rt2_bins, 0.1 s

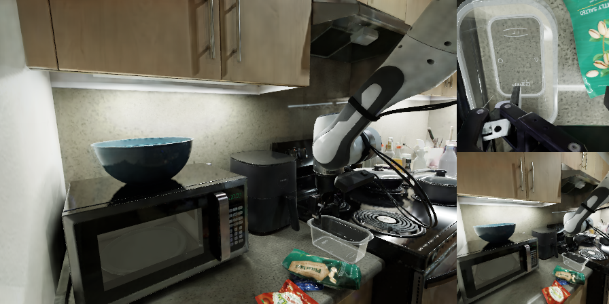R 545 -154 128, 4 -9 -100, 10 99 -9, 88. Camera 167 500 468, 81 -57 -15, -58 -81 -3

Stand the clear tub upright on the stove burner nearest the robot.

0 127 126 121 122 132 133 50
